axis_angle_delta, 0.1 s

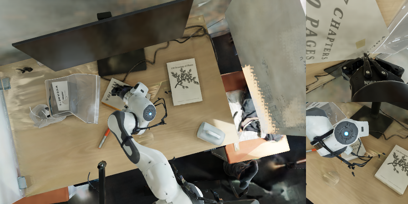R 836 344 54, 50 46 -73, -13 88 47, 0. Camera 617 168 1408, 9 0 -100, -11 -99 -1

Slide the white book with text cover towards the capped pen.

position: -0.9 -0.2 -1.2; rotation: -0.13 0.84 0.53 1.7
